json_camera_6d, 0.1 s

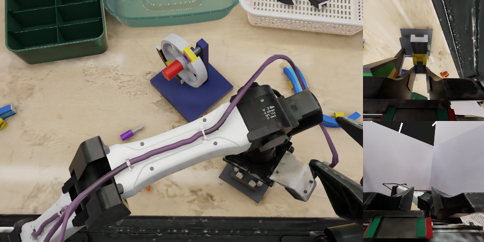R 165 28 391, -71 -59 -38, 56 -81 20, 54. L 123 72 747, 18 43 89, -56 78 -27, 30. Camera 848, -1 -33 -94
{"right": {"position": [0.165, 0.028, 0.391], "rotation": [0.422, 0.072, -0.904, 0.558, -0.806, 0.197], "gripper": 0.054}, "left": {"position": [0.123, 0.072, 0.747], "rotation": [0.808, 0.448, -0.382, -0.561, 0.784, -0.267], "gripper": 0.030}}

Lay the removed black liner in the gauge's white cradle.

{"right": {"position": [0.165, 0.028, 0.391], "rotation": [0.423, 0.072, -0.903, 0.558, -0.806, 0.196], "gripper": 0.054}, "left": {"position": [0.123, 0.073, 0.749], "rotation": [0.809, 0.448, -0.381, -0.561, 0.783, -0.269], "gripper": 0.016}}
